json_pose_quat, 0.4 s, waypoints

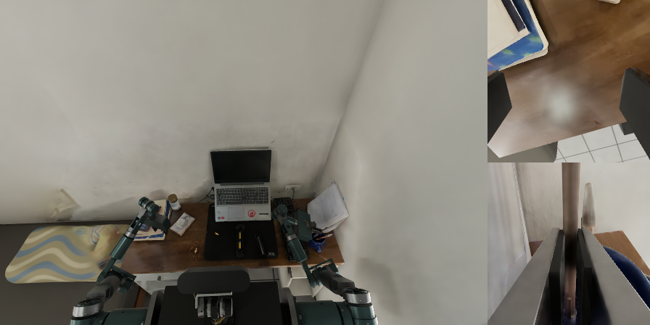R 459 -493 117, -15 -90 -42, -99 17 1, 6. L 491 402 136, 0 0 -100, -34 -94 0, 62. Camera -105 -67 1266, 70 -1 -71, -3 -100 -2
{"right": {"position": [0.459, -0.493, 0.117], "rotation": [0.414, 0.545, -0.642, 0.346], "gripper": 0.006}, "left": {"position": [0.491, 0.402, 0.136], "rotation": [0.001, 0.985, -0.173, -0.002], "gripper": 0.062}}

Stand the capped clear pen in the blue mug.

{"right": {"rotation": [0.411, 0.544, -0.644, 0.346], "gripper": 0.019}, "left": {"rotation": [0.000, 0.985, -0.174, -0.002]}}
